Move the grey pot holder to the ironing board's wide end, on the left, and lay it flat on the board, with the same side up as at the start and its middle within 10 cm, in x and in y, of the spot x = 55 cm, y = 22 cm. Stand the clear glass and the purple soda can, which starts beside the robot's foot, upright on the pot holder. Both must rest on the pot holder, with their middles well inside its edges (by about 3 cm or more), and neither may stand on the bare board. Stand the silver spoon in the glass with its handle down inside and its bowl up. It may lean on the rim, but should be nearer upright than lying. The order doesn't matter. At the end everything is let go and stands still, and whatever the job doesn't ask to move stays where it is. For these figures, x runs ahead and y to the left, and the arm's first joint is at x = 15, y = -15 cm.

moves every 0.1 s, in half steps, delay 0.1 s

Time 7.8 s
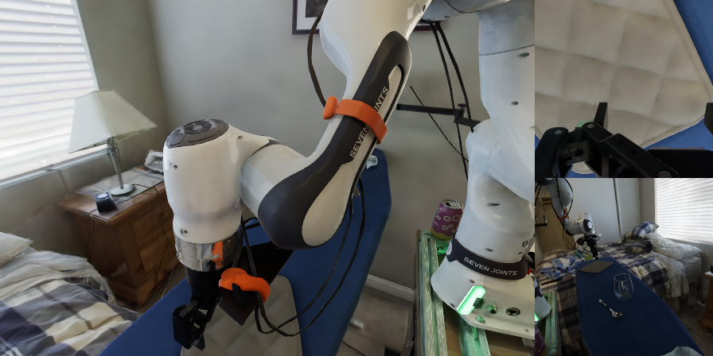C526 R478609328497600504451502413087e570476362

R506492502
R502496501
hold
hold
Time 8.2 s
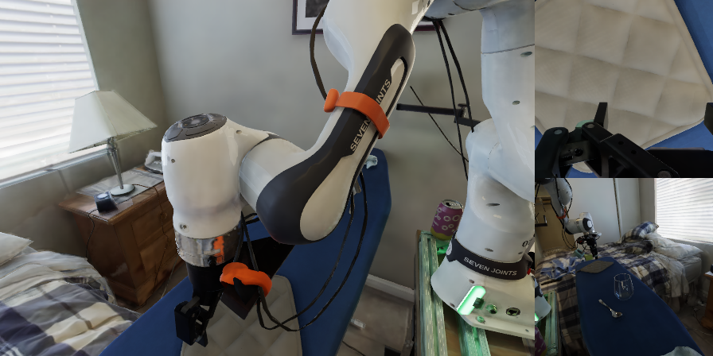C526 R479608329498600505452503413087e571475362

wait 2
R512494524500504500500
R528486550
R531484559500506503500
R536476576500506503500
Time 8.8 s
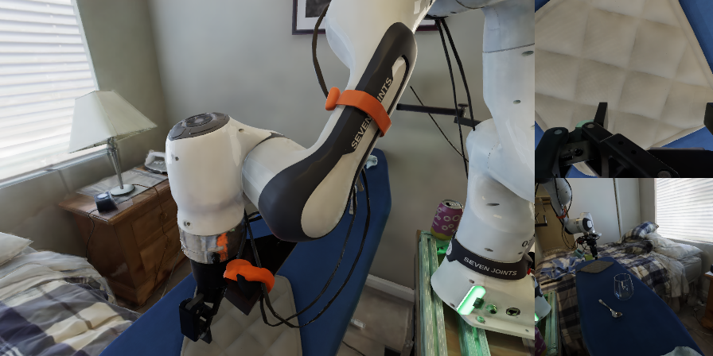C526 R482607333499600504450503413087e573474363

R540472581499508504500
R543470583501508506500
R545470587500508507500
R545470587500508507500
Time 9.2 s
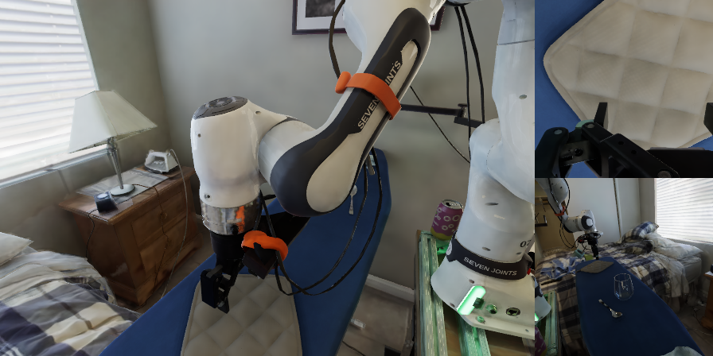C526 R488604344501600505447504416087e582470363

R544470586500508507500
R541470587501508508500
R541470587501508508500
R539472585500506510500
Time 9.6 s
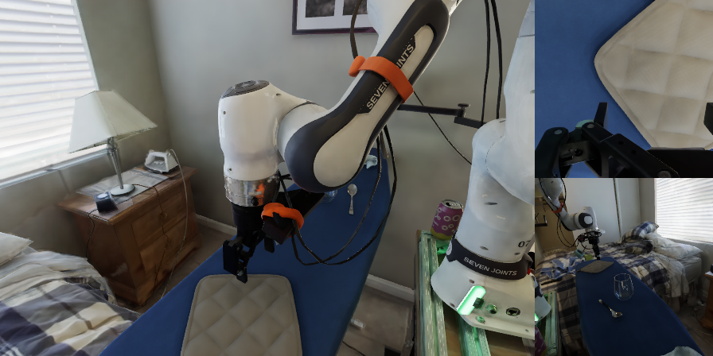C526 R496600357501600504443504418087e591466363

R539470585500506510500
R540470588501508508500
R538470587501508508500
R539470585501508508500
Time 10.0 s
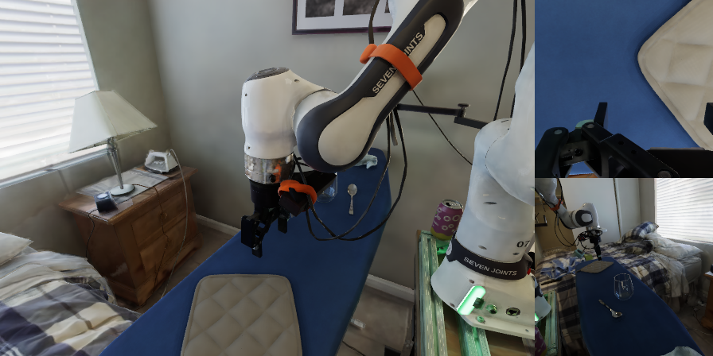C526 R502597369500600504439503421087e600464362

R541470587501506506500
R542470585501506506500
R544470586502508504500
R547468586502508504500
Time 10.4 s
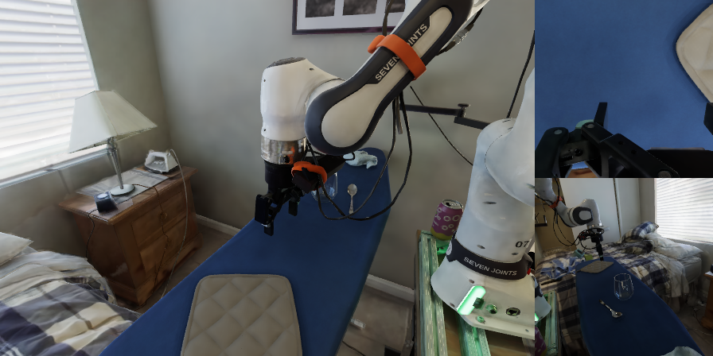C526 R509593382498600504436502423087e608463360

R547468586500508503500
R547468586500508503500
R547470586500508503500
R547472586502508501500
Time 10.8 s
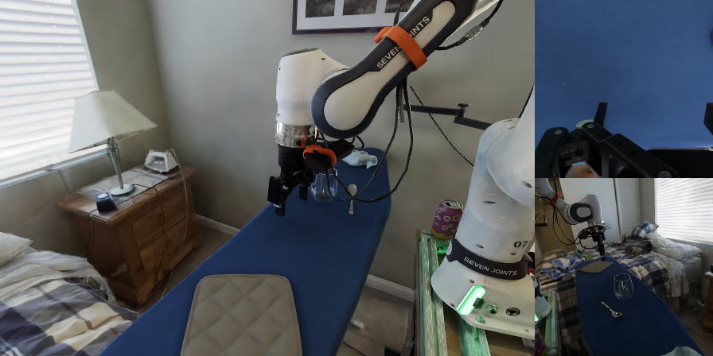C526 R516589394498600504433501426087e614463359

R547474586502506501500
R547474588502506501500
R546476590503506502500
R548478594504508501500
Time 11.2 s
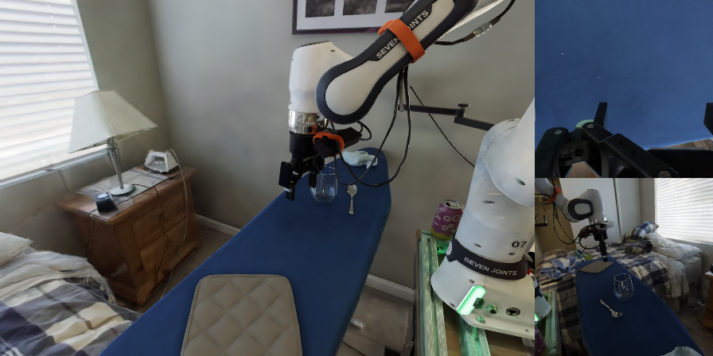C526 R523586406497600503430500429087e618463359

R550480595504508501500
R550480595506506499500
R551484596506506499500
R552486599504506498500
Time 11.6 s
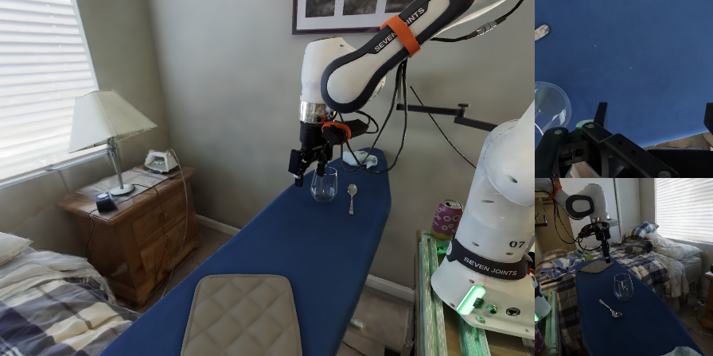C526 R530584418496600502426499432087e620463359

R549486600504506498500
R549488602504506498500
R547488606505506496500
R546490607505506496500
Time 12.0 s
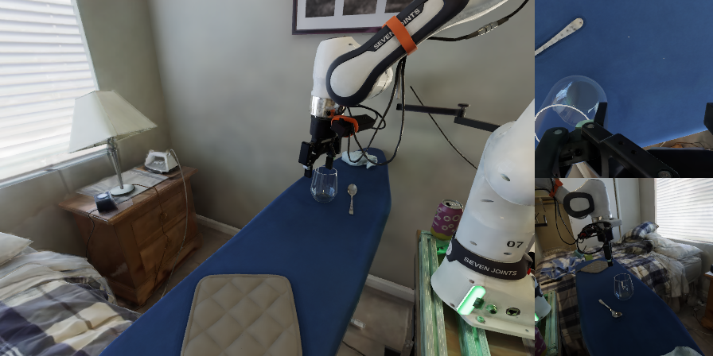C526 R538584430495600502423498436087e621463359

R541496604505506496500
R536504597504504495500
R528508587505504494500
R521510580505502494500
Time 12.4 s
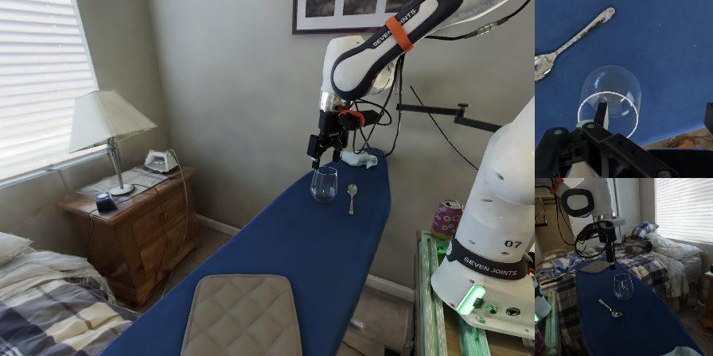C526 R544583440494600502421497438087e621463361

R517510572505502494500
R510508564506502495500
R506512556506500495500
R504514550506500495500
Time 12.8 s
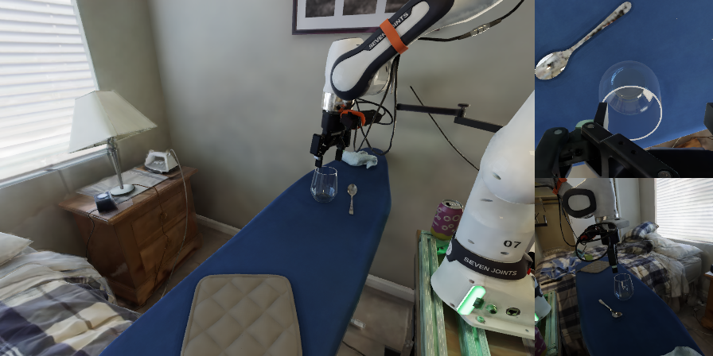C526 R547584444495600502420497440087e619463363

R502518548508500496500
R500520547507500497500
R499522549507500497500
R500520547507498497500
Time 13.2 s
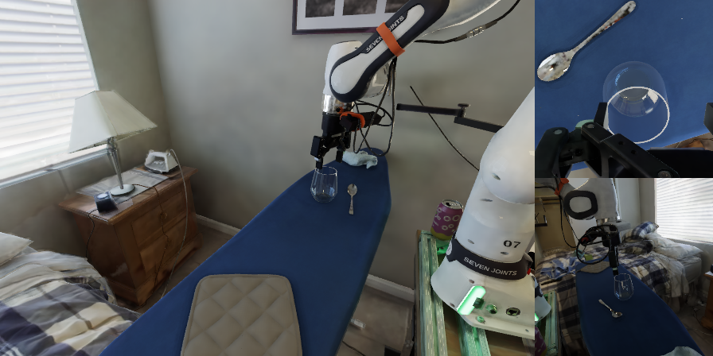C526 R548587445496600501420498440087e617463365

R497514545508498499500
R496510544508498499500
R495506541508500499500
R496504539508500499500
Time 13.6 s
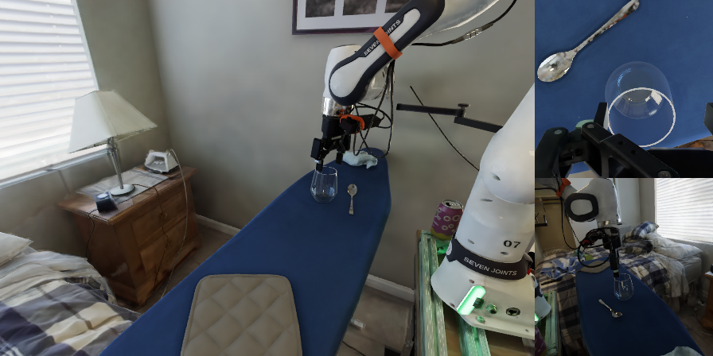C526 R548588446496600501420498440087e616463366

R496502539508500499500
R496502539508500499500
R497504535507500497500
R498504523
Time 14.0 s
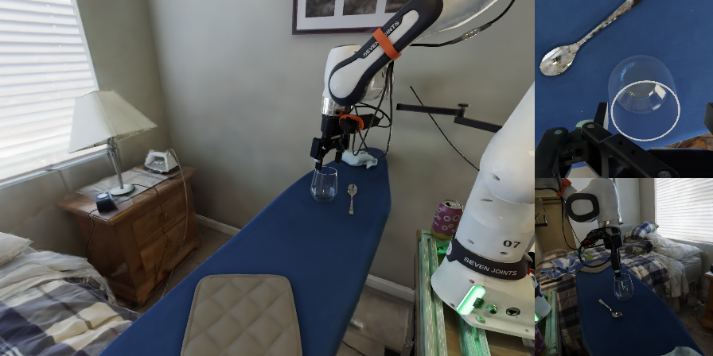C526 R548588449496600504420499440087e615463367

R498504513
R499502504
hold
R500496497
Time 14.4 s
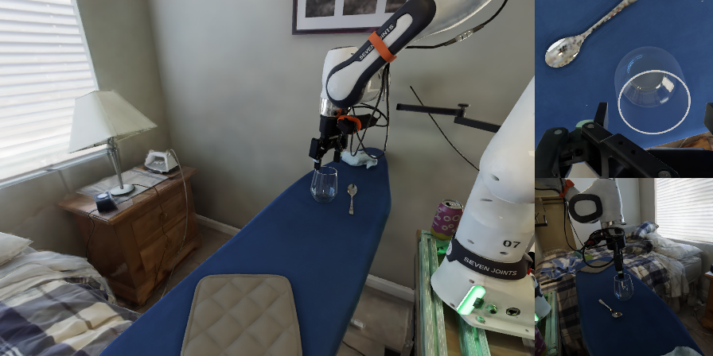C526 R547589451497600505421501439087e614463369

R501496496
R501496496
R501496496
R501496496
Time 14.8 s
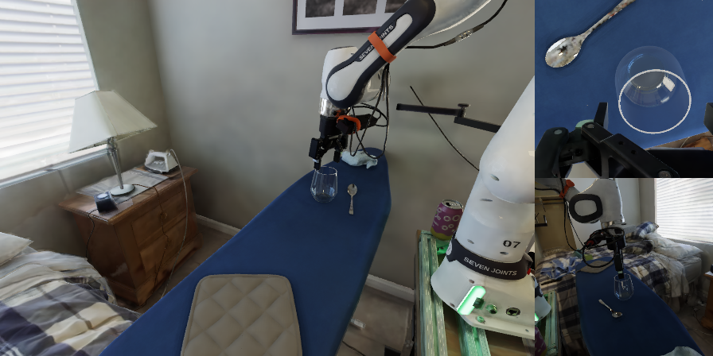C526 R547589451497600505420501440087e614463369

R501496496
R501496496
R501498496
R501498496
R501498496
R502500494
R502502494
R502502494
R502502494
R502502494
R501500496
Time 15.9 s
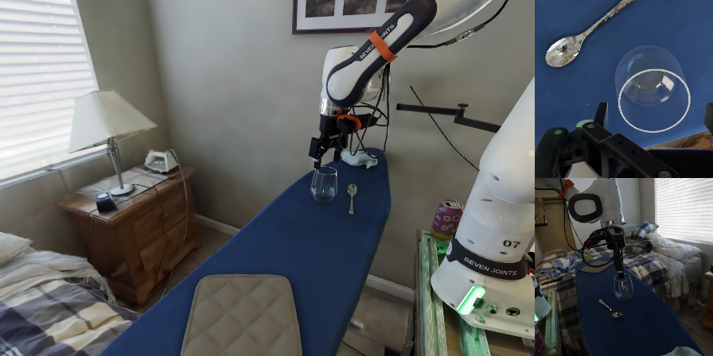C526 R547589451497600505420501440087e614463368

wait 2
R498514499
R497530500
R496546502
R493556507
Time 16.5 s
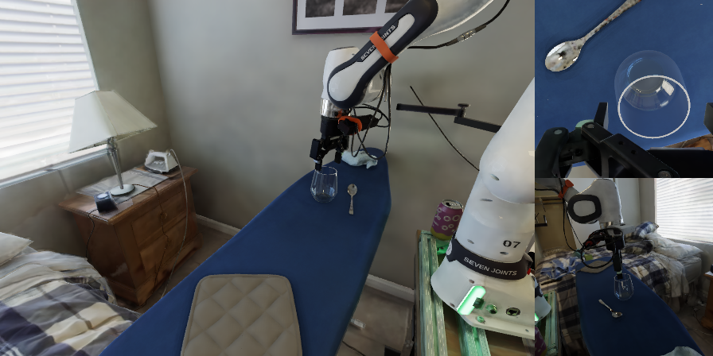C526 R548590450498600504420501440087e613463369

R489562512
R488564513
R489548515
R489534515
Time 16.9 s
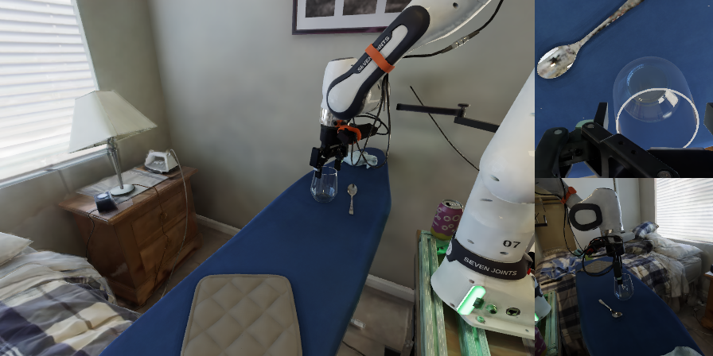C526 R548597450498600504420501440087e611464372

R488520513
R488512513
R489510512500500503460
R489510512500500503460
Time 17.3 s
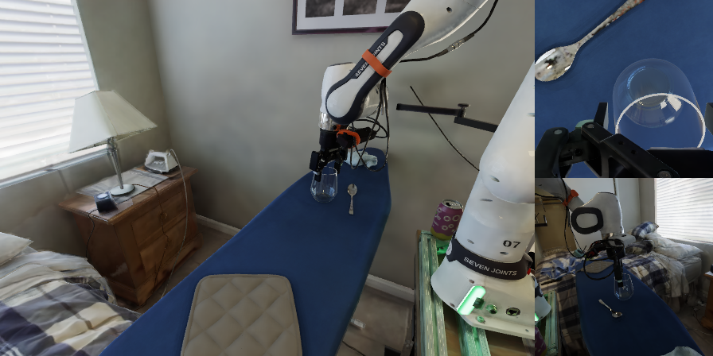C526 R548599450498600505420501440085e609464373

R490510510500500503460
R491510509499500502460
R495510506499500502460
R496510505497500500460
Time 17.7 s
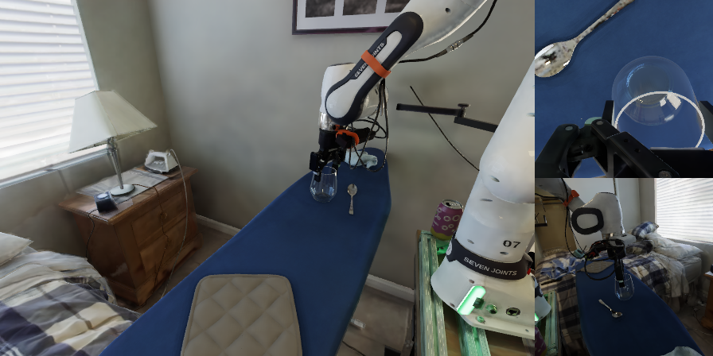C526 R547599451497600505420501440077e609464373

R497474500
R497438498
R487424471
R478416445
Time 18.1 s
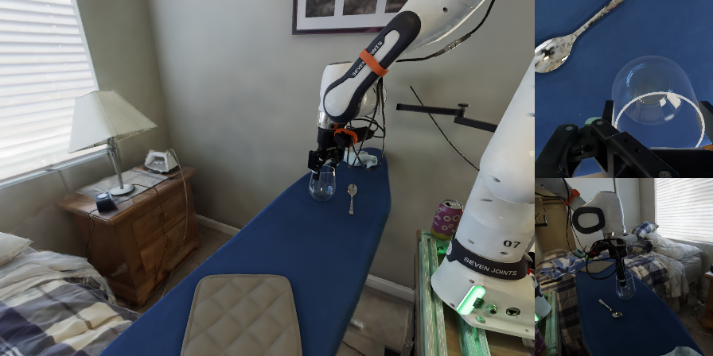C526 R545596452497600505420500440077e609464373

R476420428
R473438411
R474456402
R477470395
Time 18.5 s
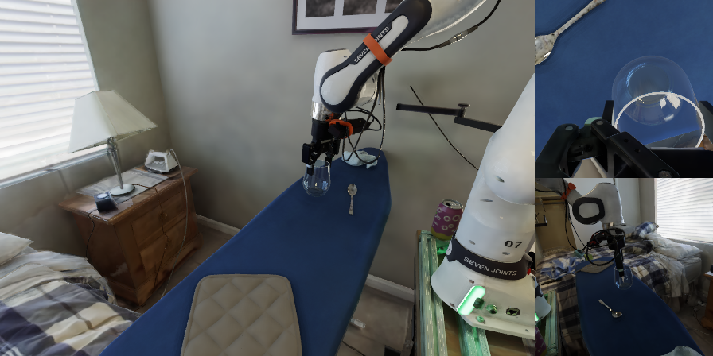C526 R538590443496600504421500439077e612463368

R480478392
R481480393
R483478397
R482478398
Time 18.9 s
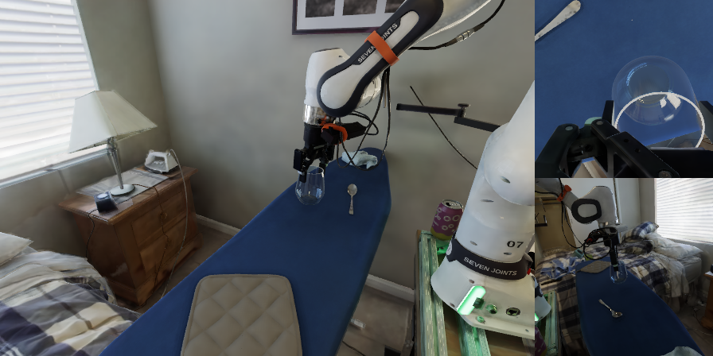C526 R531590429496600504421499438077e614463365

R484478399
R484478402
R484478402
R483480404
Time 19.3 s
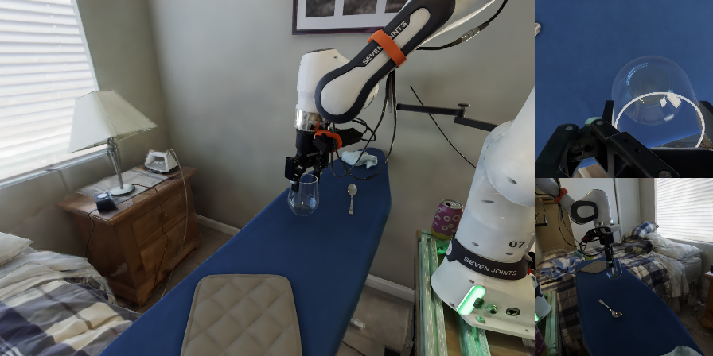C526 R524590415496600503421499438077e614463362

R484480407
R484480407
R484482409
R483482411504504498490
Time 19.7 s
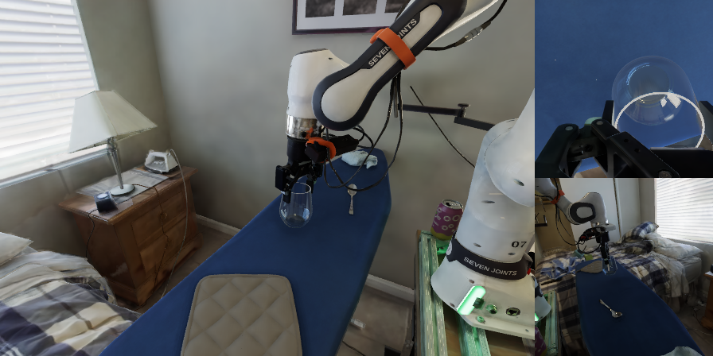C526 R518590401496600503421498438077e614463360

R482482413504504498490
R478484415504504498490
R474484417
R470484419
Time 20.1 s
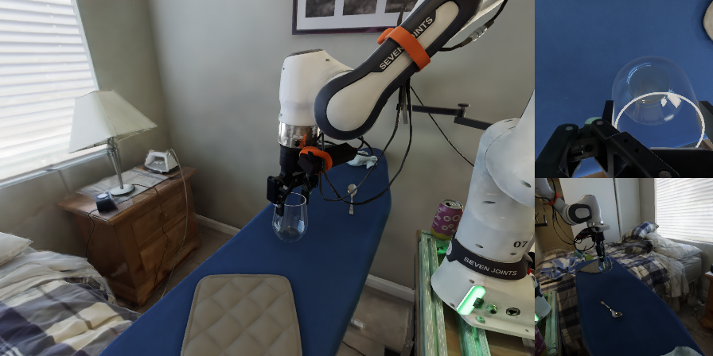C526 R513591387496600504421499438077e613463359

R465486418
R463488419
R461488417
R460490419
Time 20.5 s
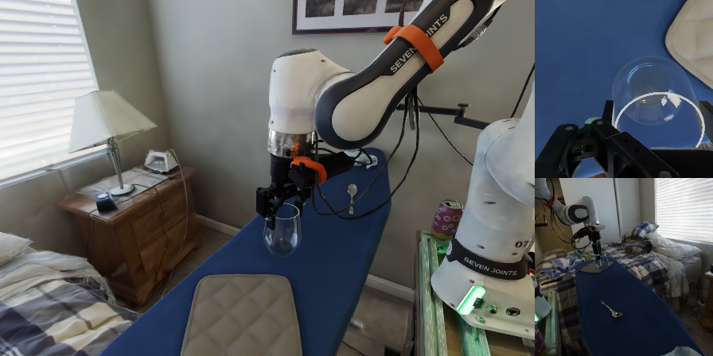C526 R507591374495600504421499438077e610463358

R460490419
R459490421502504497490
R459490421504504495490
R459492423504504495490
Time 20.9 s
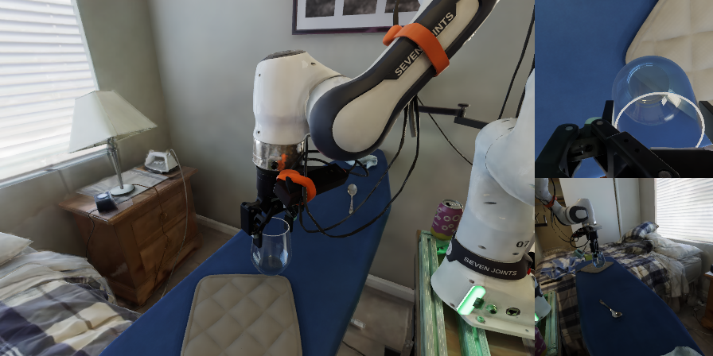C526 R501591360495600502421497439077e604464358

R460494426506502495490
R460496429506502495490
R460496429506502495490
R460498429506502495490
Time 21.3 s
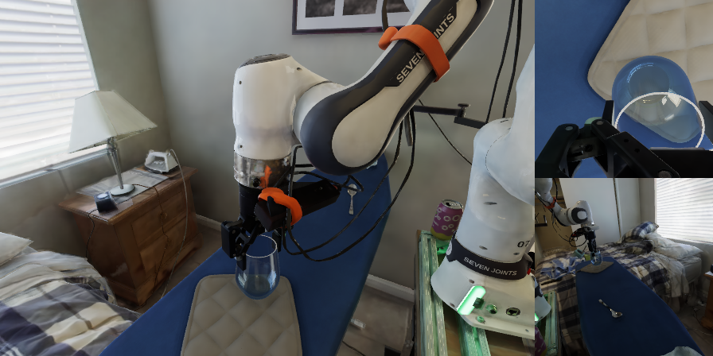C526 R494593346495600501421497439077e597465359

R462498433508502496490
R465498443508504496490
R473496456508504496490
R476494468508504496490
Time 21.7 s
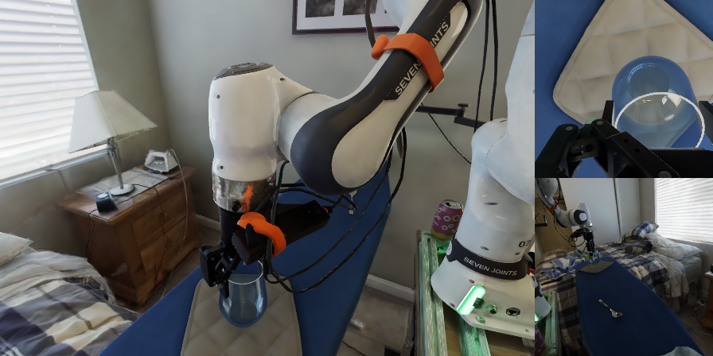C526 R488595334495600501421496439077e589467360

R481490479509502494490
R485488487511502495490
R489486492510502497490
R492484494510502497490
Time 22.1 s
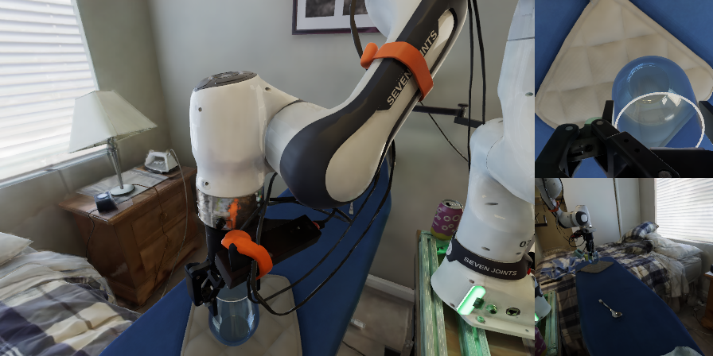C526 R485597329496600500421497439077e584469361

R494482498510502497490
R494482498510502497490
R496482499510502497490
R496480502511502498490
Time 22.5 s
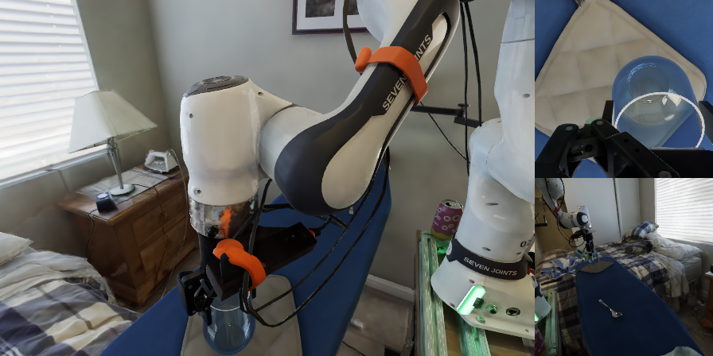C526 R484598326496600500421497439077e581470361

R500480507511502498490
R502478511511502498490
R504476515511502498490
R504476518511502498490
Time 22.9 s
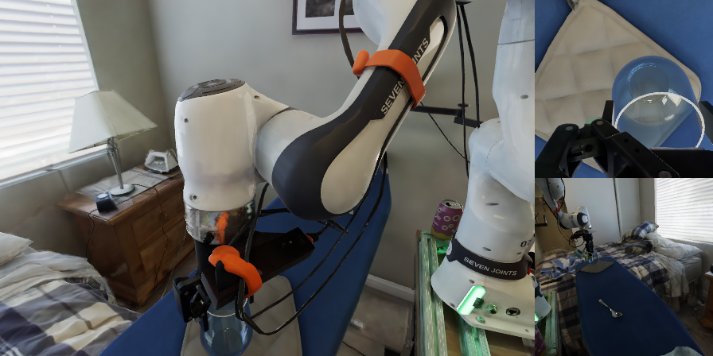C526 R483598325496600500421497439077e580470361

R504476518511502498490
R504478515508502499490
R506482512
R506486512
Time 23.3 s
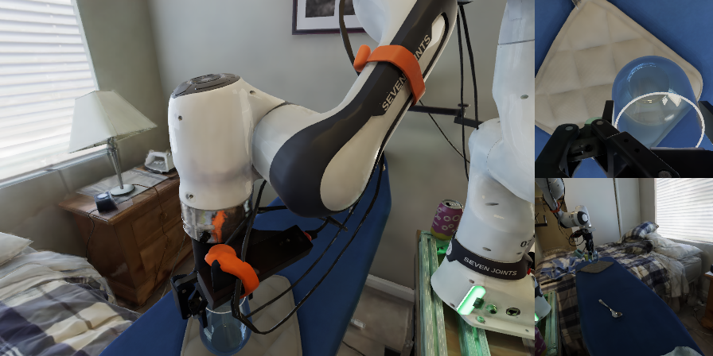C526 R483596326497600504420500440077e580470361

R506492509
R504496508
R504500505
R505504504
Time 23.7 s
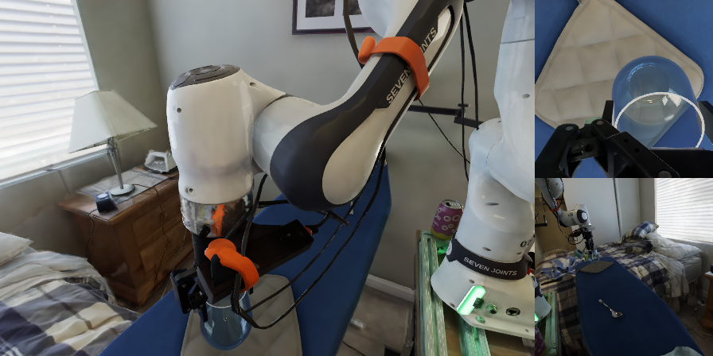C526 R483594327497600505420500440077e581470361

R506504502
R504504501
R503504500
hold
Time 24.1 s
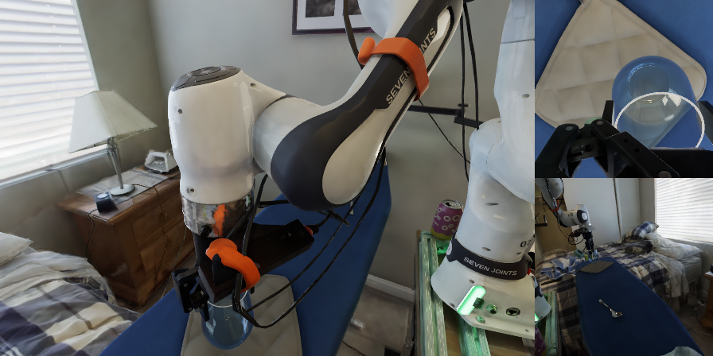C526 R484595327498600505420501440077e581470361

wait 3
R501510496
R502520494
R504534491
R505546486
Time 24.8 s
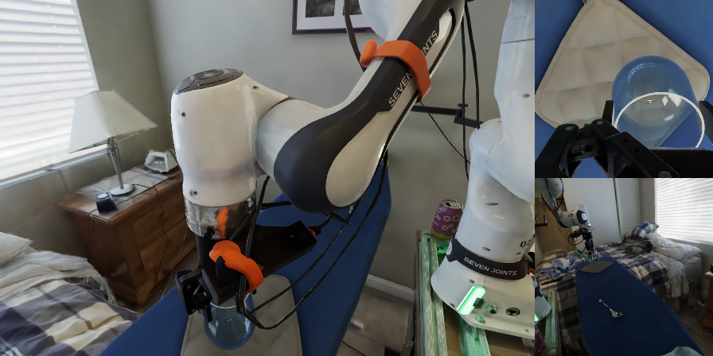C526 R485596328498600505420501439077e581470361

R501540486
R497530483
R492520484497502500514
R489514485497502500511
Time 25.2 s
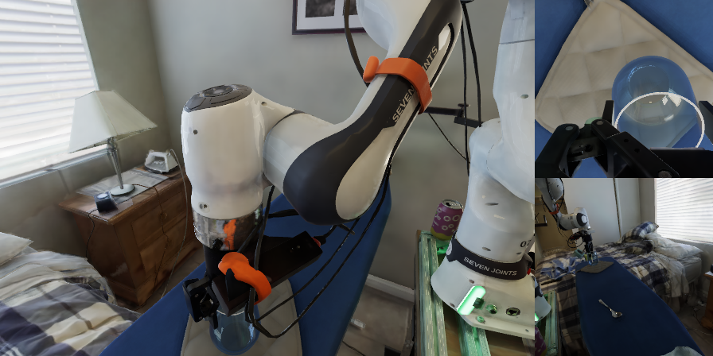C526 R486600328498600506421502439077e580470361

R489512485497502500511
R489512485497500500506
R492476484
R494440488
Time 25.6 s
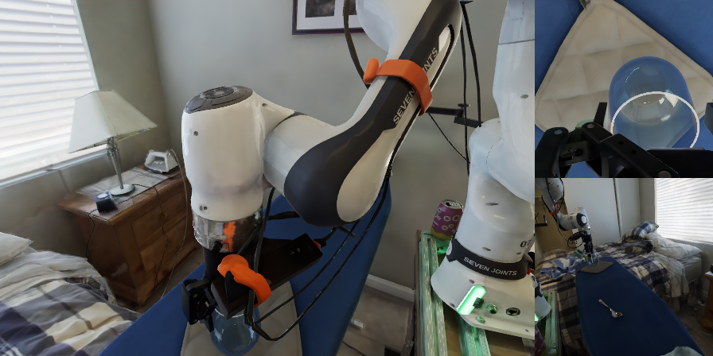C526 R486600326497600505421501439087e581470361

R513418517498506499500
R539406548498510496500
R560426573496510495500
R574452593496510495500
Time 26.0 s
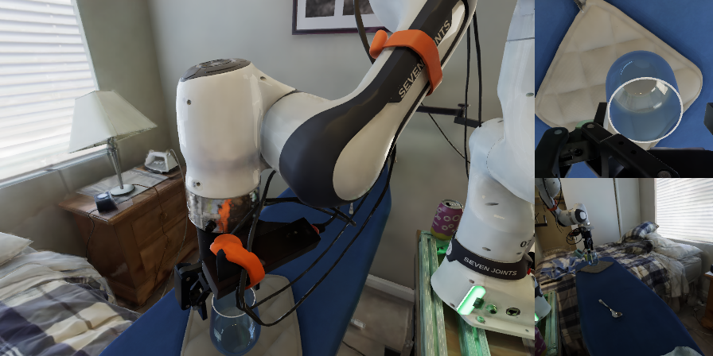C526 R485590328496600503418498443087e587468360

R582478599496510495500
R584492598496512495500
R582496594496512495500
R579494589495510496500
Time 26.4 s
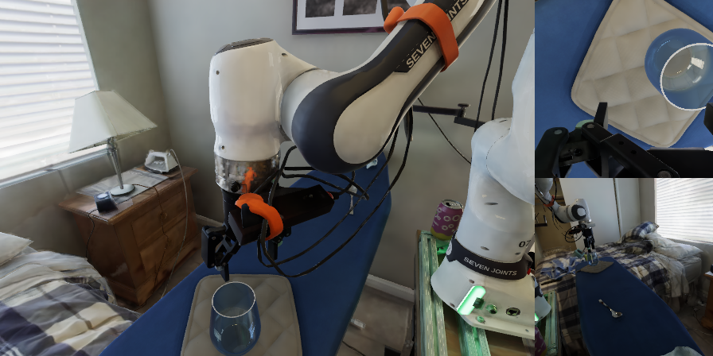C526 R494588342498600502414499449087e598465358

R577494585494510498500
R577492585493510500500
R575492584494510501500
R575492581494510501500
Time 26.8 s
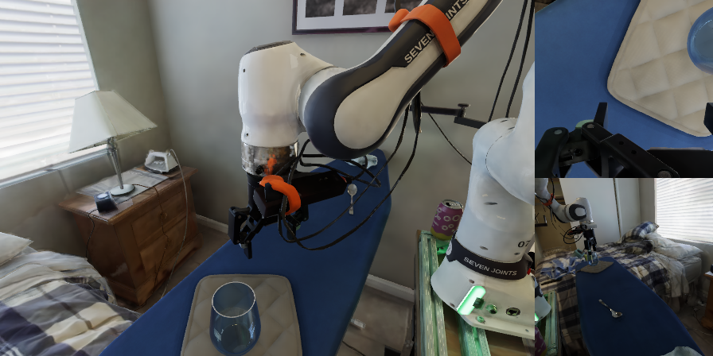C526 R503589355500600500411500455087e606464357

R576494580494512501500
R575494577493512503500
R575494577492510501500
R576494575492510501500
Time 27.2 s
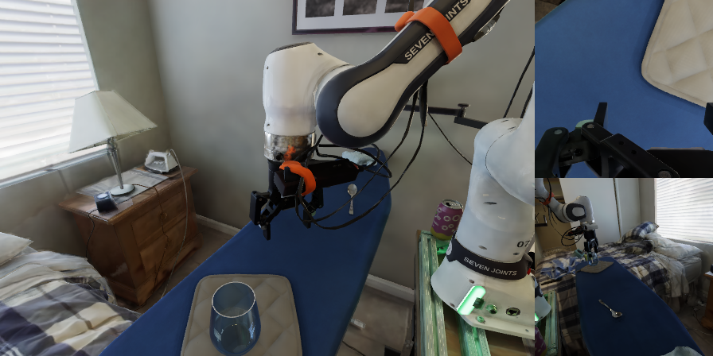C526 R512589367500600499408500461087e614463356

R575494574492510501500
R579494572492510501500
R581494569493510500500
R581494566493510500500
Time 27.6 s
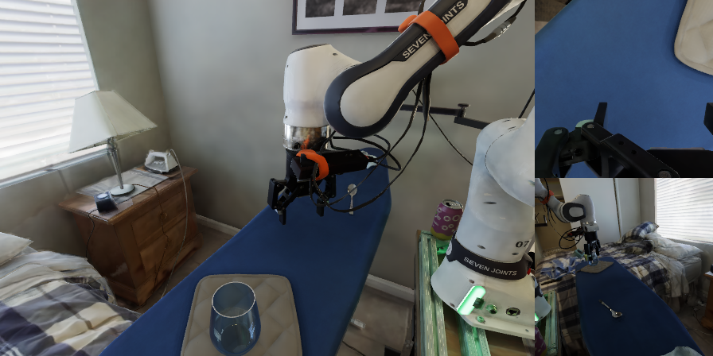C526 R521589379499600497405498467087e621464355

R583492563491512499500
R586492562491510499500
R586492562491510499500
R587492561491510499500
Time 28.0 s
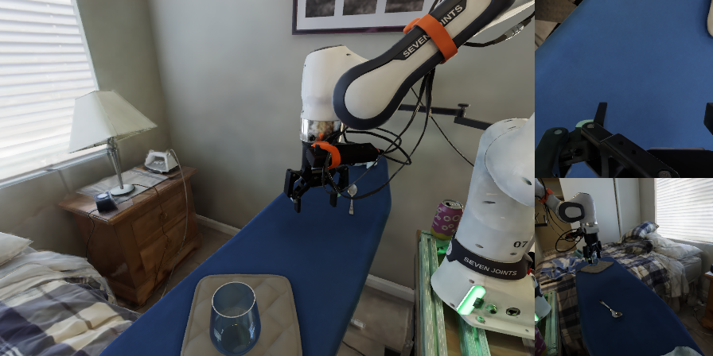C526 R530590390499600495403498475087e626464353

R590492560491510499500
R590492560493510500500
R591494558493508500500
R592494557494508498500
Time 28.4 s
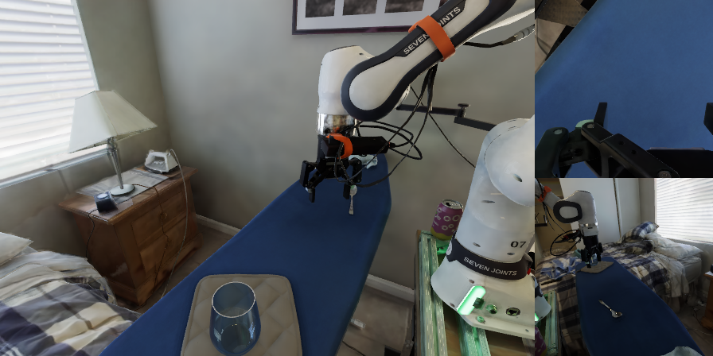C526 R541590400499600492402497482087e631465351

R592494554494508498500
R593494552494508498500
R595494549491508499500
R596494548491508499500
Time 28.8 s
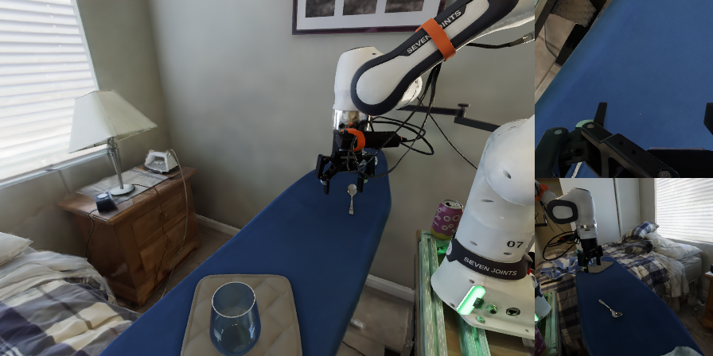C526 R553590409499599490401498489087e633467349

R597494543491510499500
R598494542493510500500
R596494538493508500500
R600494533493508500500
